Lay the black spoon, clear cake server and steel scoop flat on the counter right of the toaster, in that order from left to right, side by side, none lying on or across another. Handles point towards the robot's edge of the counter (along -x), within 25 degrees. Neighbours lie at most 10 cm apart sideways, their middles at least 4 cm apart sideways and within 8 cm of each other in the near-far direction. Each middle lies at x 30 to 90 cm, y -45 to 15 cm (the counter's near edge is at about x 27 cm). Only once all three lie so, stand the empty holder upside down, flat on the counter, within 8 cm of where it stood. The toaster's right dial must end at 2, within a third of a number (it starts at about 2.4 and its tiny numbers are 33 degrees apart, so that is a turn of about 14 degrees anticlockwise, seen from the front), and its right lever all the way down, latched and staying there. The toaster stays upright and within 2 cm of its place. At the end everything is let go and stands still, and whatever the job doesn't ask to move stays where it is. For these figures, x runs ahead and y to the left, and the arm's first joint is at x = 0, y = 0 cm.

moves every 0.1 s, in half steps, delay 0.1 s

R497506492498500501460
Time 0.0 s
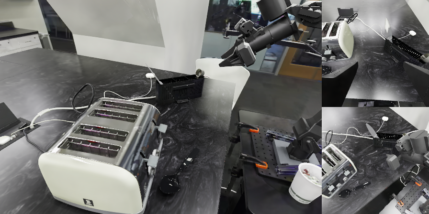C534 R552551394426562528533498594086

R491512484497500502460
R480526465495498506473
R473536448492498510495
R462552429489496512509
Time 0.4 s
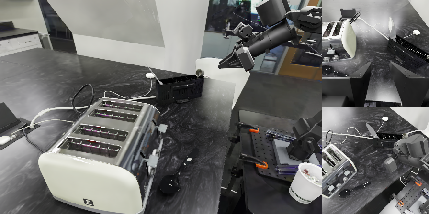C534 R550555389424561525532501595041

R456562416486496512500
R452568407483494514500
R449568404482494515500
R448570402480494514500
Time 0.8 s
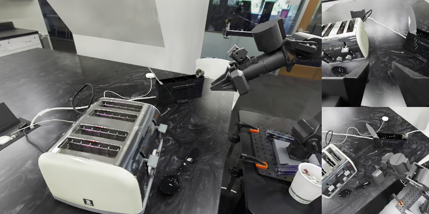C534 R541567371419556517528512595043

R449568404480494514500
R449572404479494515500
R448572402478494513500
R442572411478494511500
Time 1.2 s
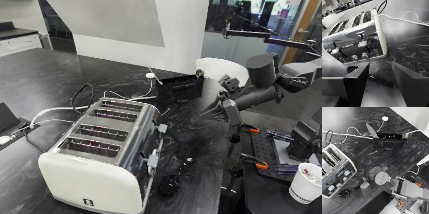C534 R530582351413549506522528593043

R436572420480494509500
R435564450487496506500
R439552469493496505500
R456534487
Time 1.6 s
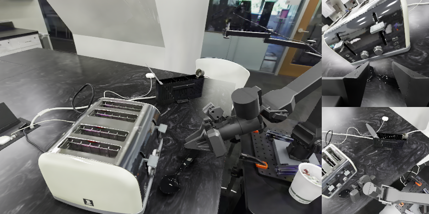C534 R518595338410544498518539590043

R469520495
R486506498
R496502501
hold
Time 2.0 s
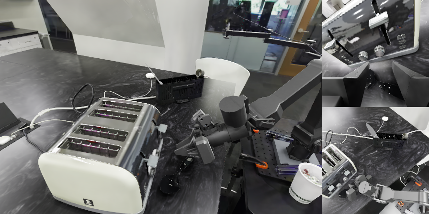C534 R513600337410544497517540590043

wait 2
R493504500
R483506497
R464520498
R448528495
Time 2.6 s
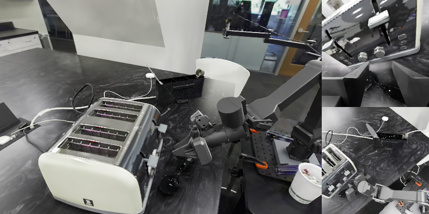C534 R511601337410544498517540590043

R446528496
R449526497
R464518498
R474512498
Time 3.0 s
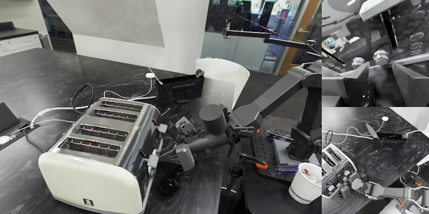C534 R501607336410544498517540590043

R489508498
R500500500500500500500
R500500500
R511500502
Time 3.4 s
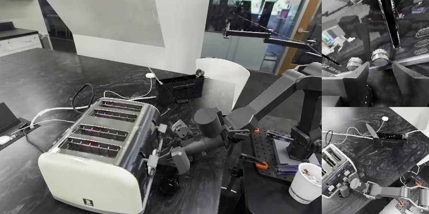C534 R499609336411545497518540590043

R510502500
R504500499
hold
hold
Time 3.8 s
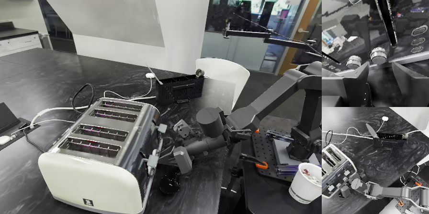C534 R501609336411545498518540590043

R500494500
R502488499
R498484501
R495484503
R497490502
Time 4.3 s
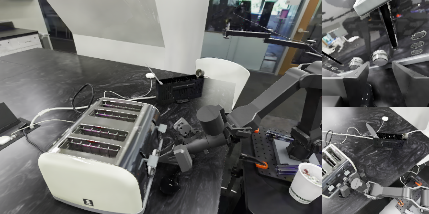C534 R501607337411545498518540590043

hold
hold
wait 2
R500500500498500501495
R499500498498500501495
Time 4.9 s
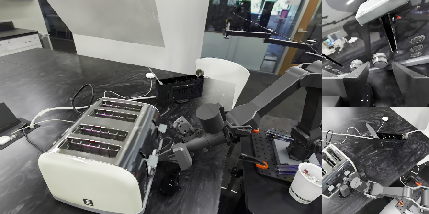C534 R500606337411545498518540590042

R500500500500500500490
R500498500500500500490
R500500500500500500495
R498498501498500501490
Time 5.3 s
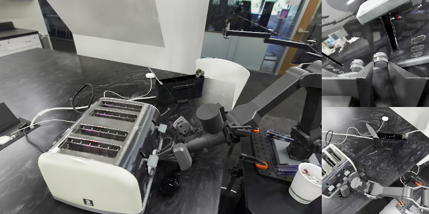C534 R500606337411545497518540590027

R500500500503500500495
R500502500504500499490
R500500500510500498490
R501502502515500497495
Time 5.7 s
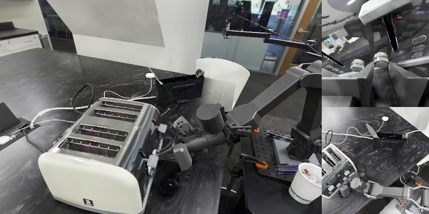C534 R500606337411545498517538591024

R501502502521500495490
R501500502524500496495
R501500502524500496495
R501502502519500496495
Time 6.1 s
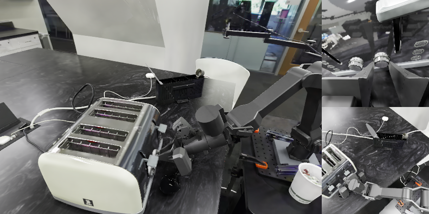C534 R500606337412547504517525595024

R501502502513500498505
R500502500509500499500
hold
hold
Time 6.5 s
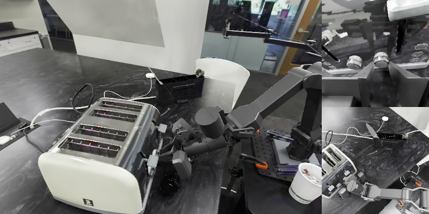C534 R500607337413548507517517597024

hold
hold
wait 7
R500498500500502500520
R500500500500500500520
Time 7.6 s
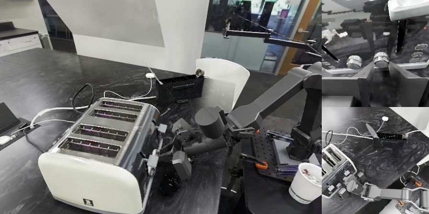C534 R500607337413548508518516597028

R509492499500500500512
R519490496
R538472502500500497500
R552458505503500493500
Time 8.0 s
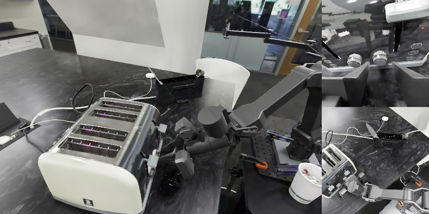C534 R503605337413549508518515597043

R546430527511496480500
R532410546518494470500
R510398559517492466500
R496402557514492468500
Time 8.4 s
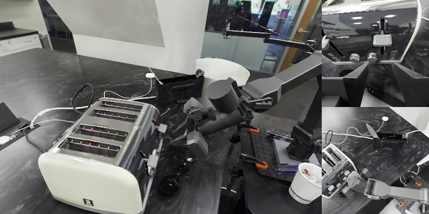C534 R511591343421561511517505598043

R473450538509496481500
R455496522503498493500
R467540509
R488554504
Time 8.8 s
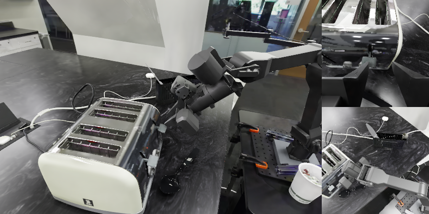C534 R506584350428569511514498599043

R498558497
R497560500
R500550500
R500538500
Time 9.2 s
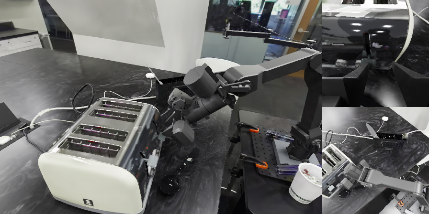C534 R505594351428568511514499599043

R498528501
R500528500
R499518498
R499508498
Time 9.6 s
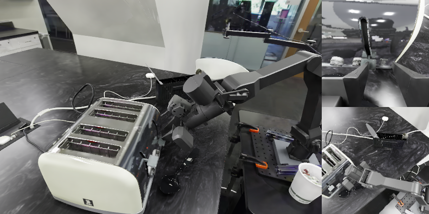C534 R505598351427568511514499599043

R503510500
R502508499
R500510500
R500508500
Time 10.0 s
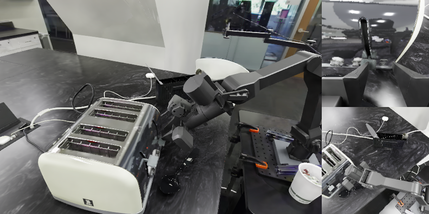C534 R504598351427568511514499599043

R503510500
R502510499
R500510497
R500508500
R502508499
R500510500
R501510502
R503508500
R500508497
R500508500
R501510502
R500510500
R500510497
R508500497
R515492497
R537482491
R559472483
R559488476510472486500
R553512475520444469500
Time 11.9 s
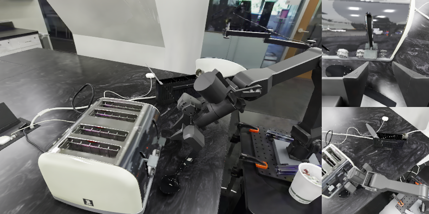C534 R513595348429570510512497599043

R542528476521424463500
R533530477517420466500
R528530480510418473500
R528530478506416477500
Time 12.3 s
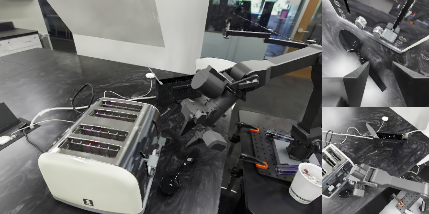C534 R522600344448584487461489591043

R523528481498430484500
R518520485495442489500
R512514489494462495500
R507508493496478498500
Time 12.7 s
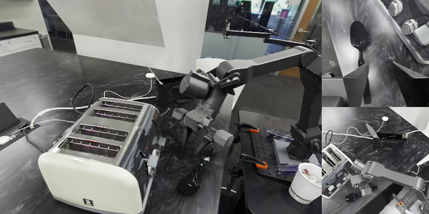C534 R528605341468589466424498564043

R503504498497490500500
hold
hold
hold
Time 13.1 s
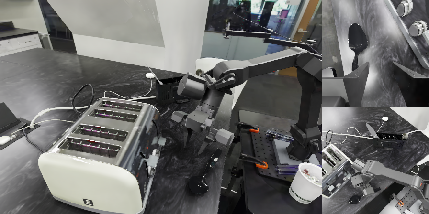C534 R529606340472588462419499559043

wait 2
R512500496502500499500
R522500497505500497500
R553504492510500493500
R580506488514500488500
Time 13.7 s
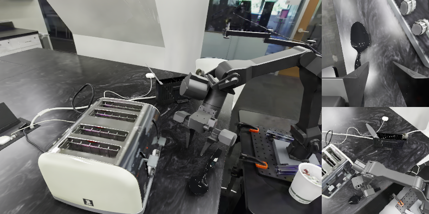C534 R532606340473589464419499559043

R574528480514498488500
R554548476511498492500
R523556477507498495500
R498548484
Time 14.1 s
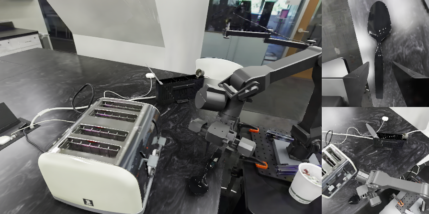C534 R545612336480594471418500557043

R490536490
R493530493
R498516494
R500506497
